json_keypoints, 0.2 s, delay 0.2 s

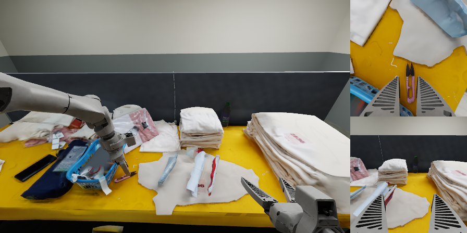R 352 -267 215, 94 -2 -34, -2 -100 0, 119. L 544 283 47, 7 -12 -99, -88 -47 -1, 44. Base. Camera 45 26 652, 87 0 -50, 0 -100 -1
{"right": {"points": [239.6, -264.6, 256.2, 354.0, -197.8, 215.2, 350.8, -336.7, 215.4]}, "left": {"points": [534.9, 297.4, 166.2, 515.4, 267.7, 47.2, 571.8, 297.7, 47.6]}, "base": [0.0, 0.0, 0.000]}

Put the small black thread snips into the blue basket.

{"right": {"points": [239.6, -264.6, 256.3, 354.0, -197.7, 215.3, 350.8, -336.7, 215.5]}, "left": {"points": [533.9, 297.2, 154.6, 514.9, 268.8, 35.1, 571.8, 299.2, 36.2]}}
